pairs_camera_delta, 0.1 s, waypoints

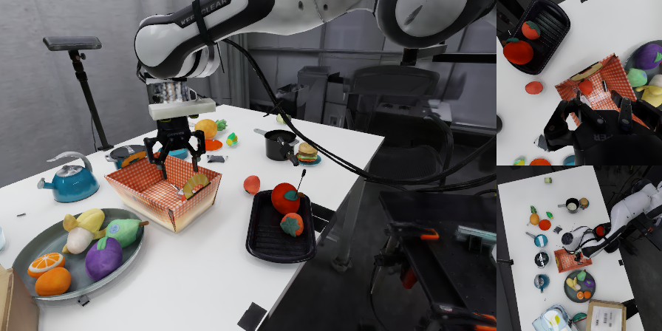R -168 20 656, 8 96 27, -86 21 -46, 74. Camera 459, -2 -87 -49

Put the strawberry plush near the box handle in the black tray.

position x=+2 y=+11 z=+13 rotation rx=+2.4 ry=+0.4 rz=-1.2 grip=-1
